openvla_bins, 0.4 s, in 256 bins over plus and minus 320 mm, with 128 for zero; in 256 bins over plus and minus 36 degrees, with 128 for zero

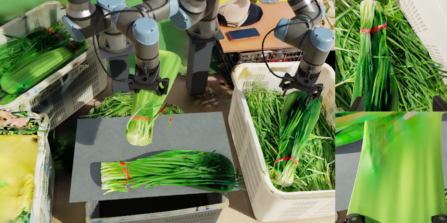R -67 -50 1274, -2 64 77, -99 -11 6, 65. L 498 -48 1386, -3 63 77, -91 -34 25, 88. Camera 1481, 3 -63 -77

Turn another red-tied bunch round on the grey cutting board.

128 127 127 129 130 132 75 128 128 128 128 128 128 255
